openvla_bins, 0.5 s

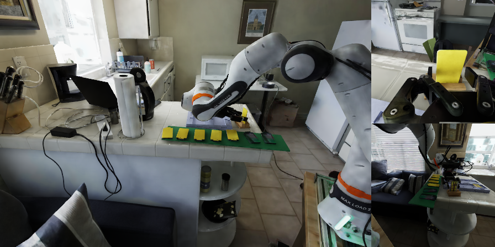R 307 -37 976, 94 22 25, 13 45 -88, 66. Camera 460, 1 -89 -45

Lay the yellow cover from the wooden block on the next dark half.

128 128 128 128 128 128 192
